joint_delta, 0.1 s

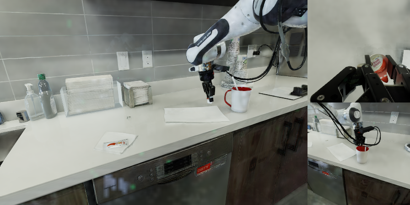R joints -17 48 4 -67 -16 115 -76, 724 -229 38, -7 -19 -98, -93 36 -1, 29. Camera 42 398 314, 88 -36 -31, -40 -92 -5

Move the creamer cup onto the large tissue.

R503422505410502502513499
